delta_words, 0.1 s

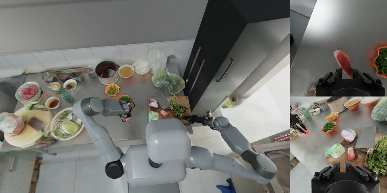R 291 1220 465, -74 57 35, 62 39 68, 14. L -174 1263 512, 2 99 16, -48 -13 87, 25. Camera 1430, -2 87 48, 100 2 0

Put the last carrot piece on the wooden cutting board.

R tipaway 0 open 1 L right 36 down 2 near 3 tipaway 1 cw 6 tipright 1 close 10
